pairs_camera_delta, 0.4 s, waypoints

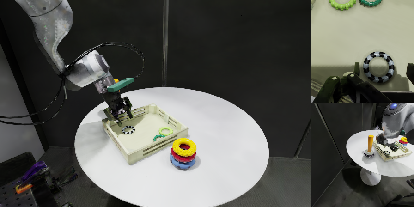R -135 84 836, 46 87 17, -52 42 -75, 76. Camera 531, 0 -88 -48

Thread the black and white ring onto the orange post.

position x=+10 y=+36 z=+13 rotation rx=-0.1 ry=-0.1 rz=-0.2 grip=-1
